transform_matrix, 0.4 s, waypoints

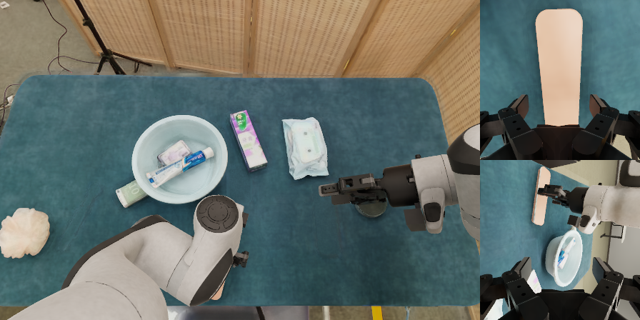R 403 -215 252, -3 84 -54, -2 54 84, 76. L 284 18 45, -15 4 -99, -24 -97 0, 76. Camera 234 -28 862, 36 0 -93, 4 -100 1
right matrix: -0.999 -0.024 -0.032 0.403 -0.040 0.540 0.841 -0.215 -0.002 0.841 -0.540 0.252; gripper: 0.076
left matrix: 0.959 -0.238 -0.151 0.284 -0.235 -0.971 0.036 0.018 -0.156 0.001 -0.988 0.045; gripper: 0.076

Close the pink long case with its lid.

left matrix: 0.963 -0.222 -0.153 0.283 -0.218 -0.975 0.038 0.017 -0.157 -0.003 -0.988 0.144
